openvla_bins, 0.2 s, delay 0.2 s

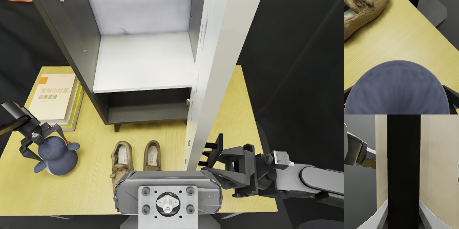R 72 95 405, -93 -28 -24, 13 -85 52, 30. L -442 131 752, 43 74 51, -64 65 -41, 98. Camera 886, 1 -52 -85

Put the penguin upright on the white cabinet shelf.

128 128 128 128 128 128 0 129 128 128 128 129 128 114
